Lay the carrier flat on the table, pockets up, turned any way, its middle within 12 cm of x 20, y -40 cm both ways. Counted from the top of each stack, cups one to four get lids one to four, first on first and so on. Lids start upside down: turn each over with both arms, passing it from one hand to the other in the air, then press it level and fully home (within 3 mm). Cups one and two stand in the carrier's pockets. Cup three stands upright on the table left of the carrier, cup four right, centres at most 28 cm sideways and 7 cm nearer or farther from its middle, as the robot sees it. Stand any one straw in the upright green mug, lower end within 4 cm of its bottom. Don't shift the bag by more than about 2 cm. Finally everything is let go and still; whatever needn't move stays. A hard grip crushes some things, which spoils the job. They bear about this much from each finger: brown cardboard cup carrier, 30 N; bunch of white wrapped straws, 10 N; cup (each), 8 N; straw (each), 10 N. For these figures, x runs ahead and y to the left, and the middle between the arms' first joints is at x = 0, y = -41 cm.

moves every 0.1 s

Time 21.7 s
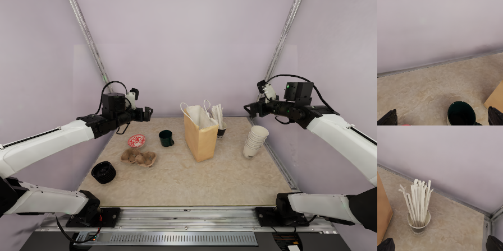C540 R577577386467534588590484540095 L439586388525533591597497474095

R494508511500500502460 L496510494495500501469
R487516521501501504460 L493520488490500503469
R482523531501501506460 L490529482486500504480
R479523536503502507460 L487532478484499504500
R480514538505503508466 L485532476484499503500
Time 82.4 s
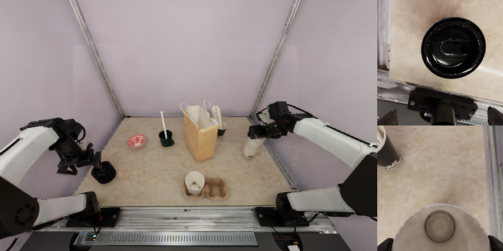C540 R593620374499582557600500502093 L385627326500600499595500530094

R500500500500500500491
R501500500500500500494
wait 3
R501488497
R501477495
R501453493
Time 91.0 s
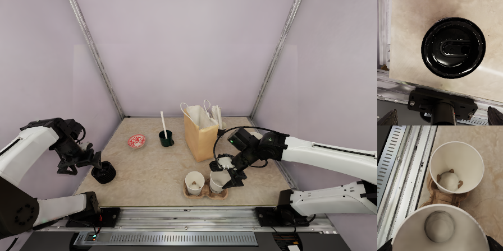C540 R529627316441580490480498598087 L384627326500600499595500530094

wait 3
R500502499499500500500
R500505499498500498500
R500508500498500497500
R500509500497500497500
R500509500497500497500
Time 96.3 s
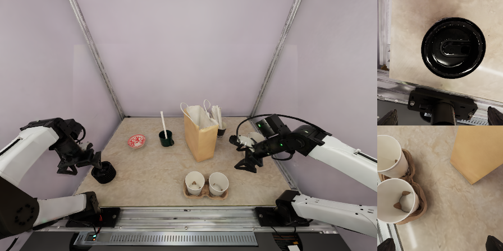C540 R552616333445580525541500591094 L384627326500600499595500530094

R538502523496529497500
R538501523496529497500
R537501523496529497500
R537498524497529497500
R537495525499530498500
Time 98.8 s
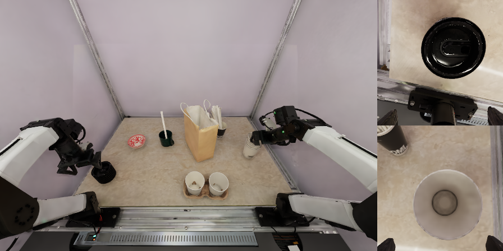C540 R592620363494583556600503505094 L384627326500600499595500530094

R507501508502503497500
R507501507501503497500
R506501506501503498500
R506501506501503498500
R506501506501503498500
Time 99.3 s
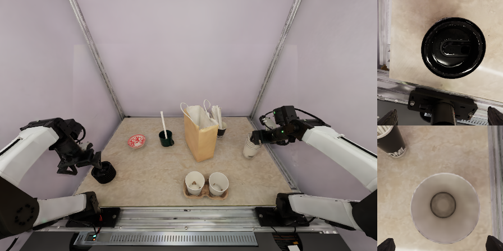C540 R593620364496582557600502504094 L384627326500600499595500530094

R505501504
R503500502
hold
hold
hold
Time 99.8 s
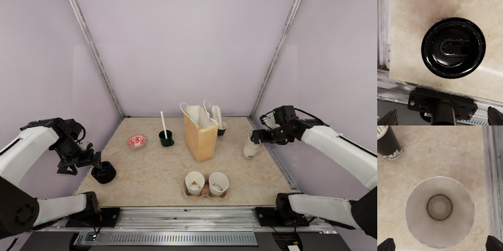C540 R594620365498582558600501502094 L384627326500600499595500530094

hold
R500505506
R501510512
R501510512
R500510513
R498506513
R498505514
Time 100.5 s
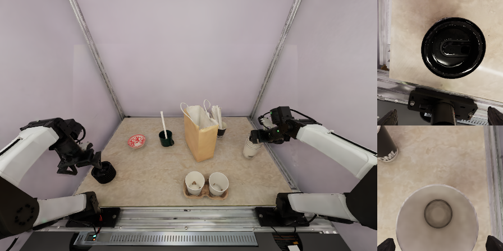C540 R594624369499582557600501501094 L384627326500600499595500530094

R498505510
R498504509
R498503508
R498504509
R498505509
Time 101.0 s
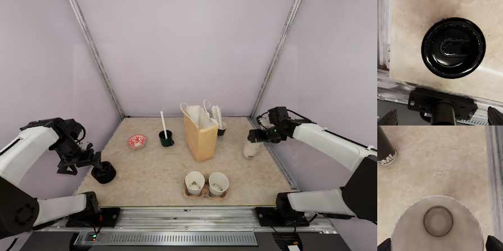C540 R594626373499582557600501501094 L384627326500600499595500530094

R498505509
R498503507
R498502504
R498500502
hold
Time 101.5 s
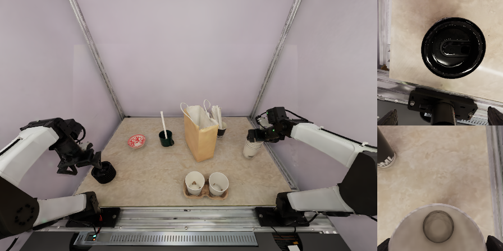C540 R594627374499582557600501501094 L384627326500600499595500530094

hold
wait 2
R498500500500498500491
R499500500499498500491
R499500500499498500494
hold
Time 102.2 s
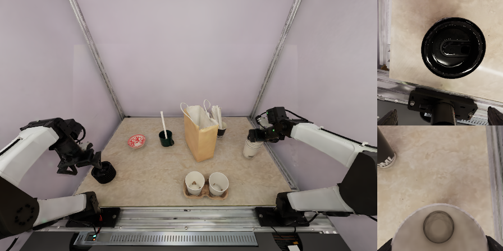C540 R594627375499582557600501501087 L384627326500600499595500530094

hold
hold
R500489497
R500477494
R500454492
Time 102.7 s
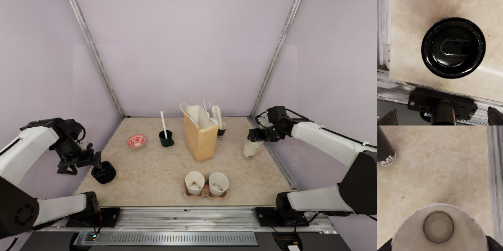C540 R594625374499583556600500502087 L384627326500600499595500530094

R500435492
R500423491
R499423488
R482439479497496502500
R465456471495491503500
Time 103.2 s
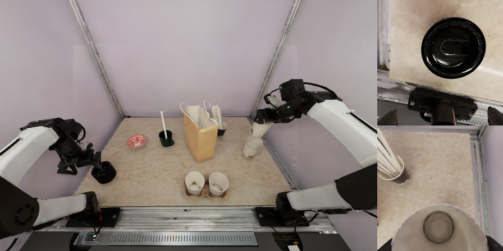C540 R593594375497578562600500504087 L384627326500600499595500530094

R454476466494489504500
R450484467495488505500
R456486471498491505500
R470487478499495505500
R470482479502495505500
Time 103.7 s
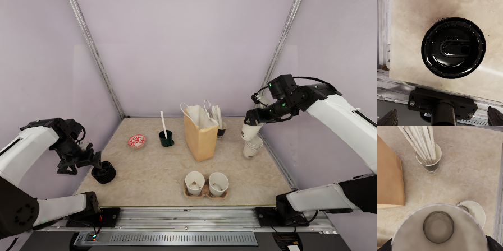C540 R575591367485581556598504521087 L384627326500600499595500530094

R469478479503495506500
R461475477504493506500
R469478480504495506500
R472478482504496505500
R473479482503496505500
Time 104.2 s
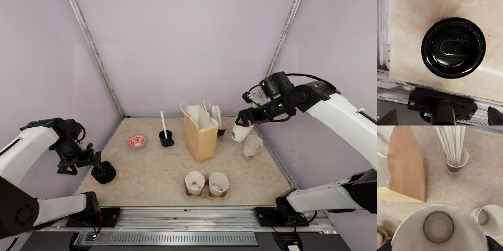C540 R561586362473579555594509534087 L384627326500600499595500530094

R466476480504494505500
R472480484503496505500
R473486486503496504500
R471489486502496503500
R464487484503494504500
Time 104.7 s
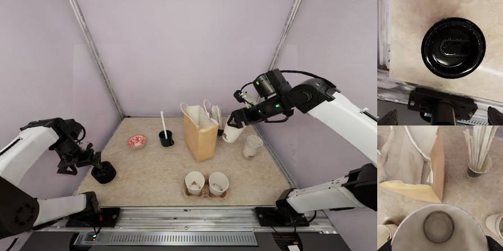C540 R547582355463577552588511546087 L384627326500600499595500530094

R470485487503496505500
R471487489504496506500
R469487489505496506500
R460488486506493507500
R466489490505495507500
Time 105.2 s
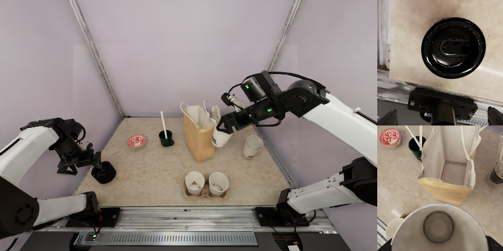C540 R533581348454575547581514558087 L384627326500600499595500530094

R467492492505495506500
R466496491505495506500
R459500486505492505500
R466501489504494504500
R468505491503494502500
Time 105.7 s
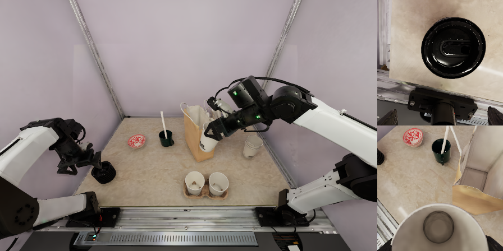C540 R520582342446573542572514568087 L384627326500600499595500530094

R468509491503493501500
R463512486503491499500
R469510488503492500500
R470513488504492499500
R471514488505491500500
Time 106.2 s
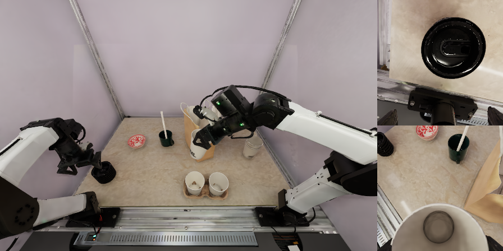C540 R509589337444574536564512576087 L384627326500600499595500530094

R467518484505489499500
R472516488504491499500
R472518489504491499500
R472520488504491500500
R469524483504489500500
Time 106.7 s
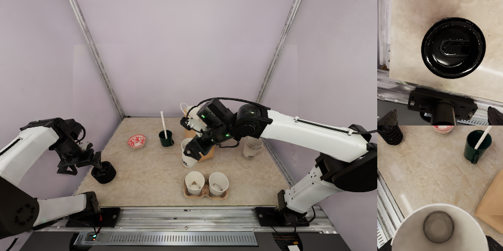C540 R498598332443576530555508583087 L384627326500600499595500530094

R473519485503491500500
R472519485503490500500
R471519485503490501500
R468524482503488501500
R474521484502490500500
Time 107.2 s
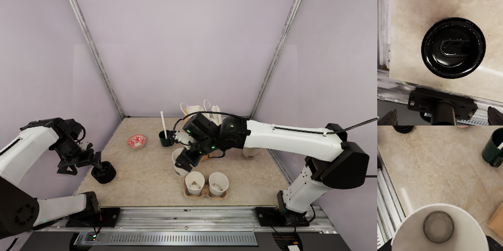C540 R489608327443578525545504589087 L384627326500600499595500530094

R473521484502489500500
R472520483502489501500
R468523480502487501500
R473518481502489501500
R476522483501490501500
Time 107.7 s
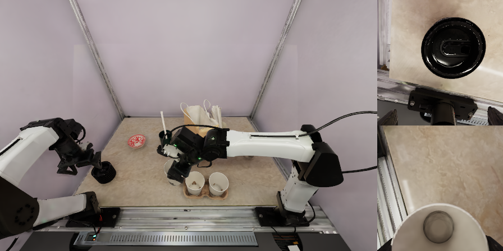C540 R480620322444581518533502594087 L384627326500600499595500530094

R480521485502491502500
R481521486502491502500
R485521486501492501500
R490519489501495502500
R494514491501497503500
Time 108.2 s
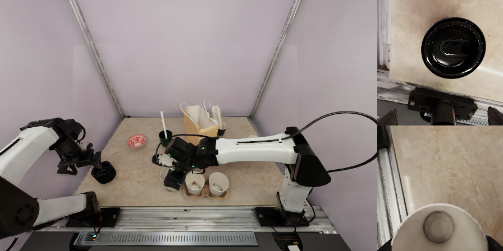C540 R476629319445582514526500597087 L384627326500600499595500530094

R497512492501498503500
R496507493501498504500
R496505494501498504500
R496505494500499504500
R497504494500499503500
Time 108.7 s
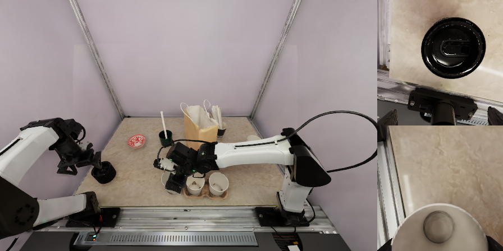C540 R476634319444582514525500597087 L384627326500600499595500530094

R497504494500499503500
R497503494500499503500
R497502494
R497500494
R497498494
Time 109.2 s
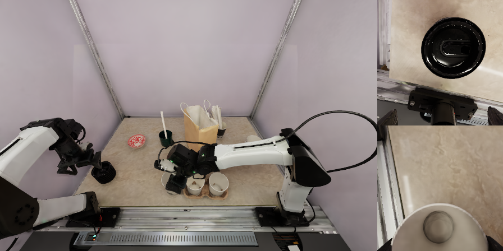C540 R476636319443581515525500597087 L384627326500600499595500530094

R497498494
R498499494
R498499494
R498499494
R499498496
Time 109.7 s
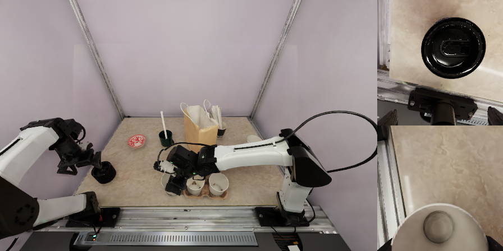C540 R476636317443581514524500597087 L384627326500600499595500530094

R499497498
R500497500
R500497501
R500497500
R500497500
R500497500
R500497500
R500497500
R500497500
R500497500
R500497500
R500497500
R500497501
R500497500
R500497500
R500498500
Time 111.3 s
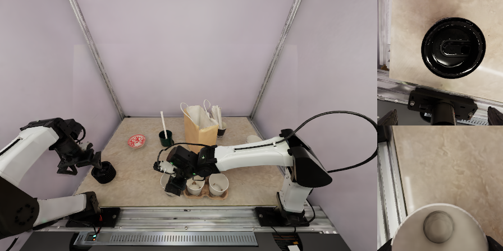C540 R475636317442580514524501597087 L384627326500600499595500530094

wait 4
R500504501501500499500
R500509501501500498500
R500513501502500497500
R500517501502500496500
R500516501502500496500
R500516502502500496500
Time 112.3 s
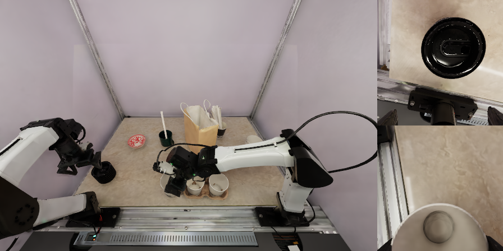C540 R475636316442580513523501597087 L384627326500600499595500530094

R501516503502500496500
R501516504502500496500
R501516504502500496508
R501516504502500496508
R501515503501500497506
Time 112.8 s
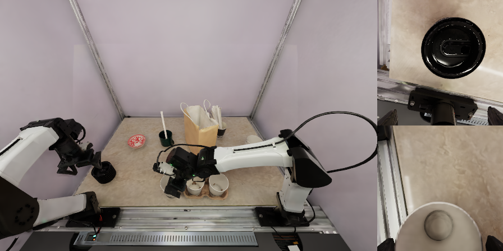C540 R475638316443581514524500597094 L384627326500600499595500530094

R501512503
R500506502
R500502501
R500489501
R501478501
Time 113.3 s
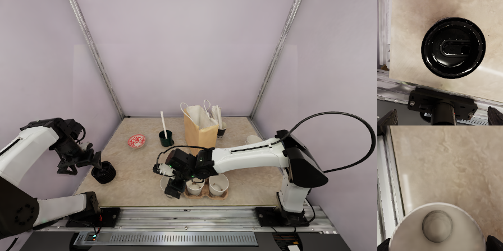C540 R475639317444582515523499597094 L384627326500600499595500530094

R503458502
R505438503
R520443508500506501500
R537456511500511500500
R552471514499515499500
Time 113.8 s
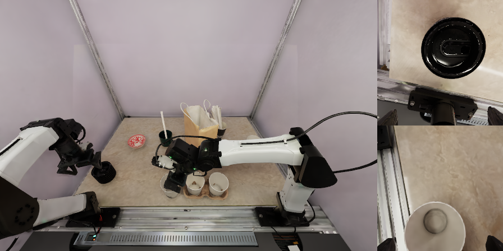C540 R478626318443581517525497597094 L384627326500600499595500530094

R545483514498514498500
R544490517498515498500
R544493517498516499500
R551495517498518499500
R542490515498515501500
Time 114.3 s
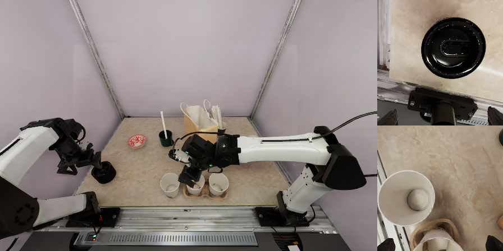C540 R493625323449582525540497592094 L384627326500600499595500530094

R541486516498516502500
R542488516498516502500
R550493517498518500500
R542493514498515500500
R542492514498515500500
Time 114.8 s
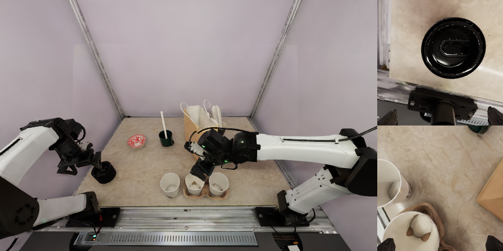C540 R507622330452581533554498584094 L384627326500600499595500530094

R544494514498516500500
R551497516498517500500
R544496512498515500500
R543494512498515500500
R543495512498515500500
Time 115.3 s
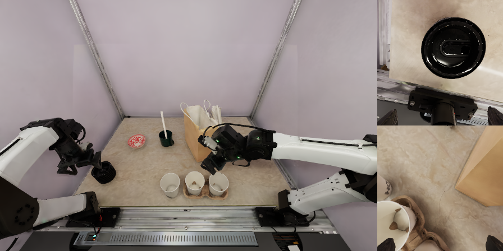C540 R521620335456580540567499575094 L384627326500600499595500530094

R550499514497517499500
R543499511498515499500
R543497510498514499500
R544498510498515499500
R551500512497517499500
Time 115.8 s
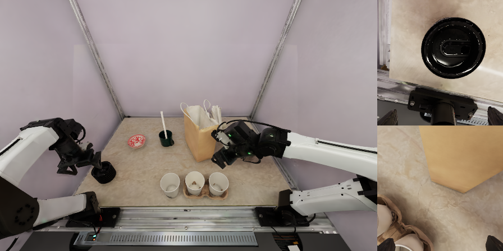C540 R535620342464580547578499562094 L384627326500600499595500530094

R543500509497514499500
R542499507497513500500
R542500507497513500500
R549502510496515499500
R538501505496511500500
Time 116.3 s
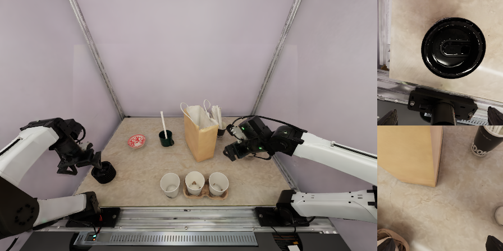C540 R552618349474580554589499545094 L384627326500600499595500530094

R536501503496510500500
R537502502496509500500
R543502505496511500500
R536501503496509500500
R533501502496508500500
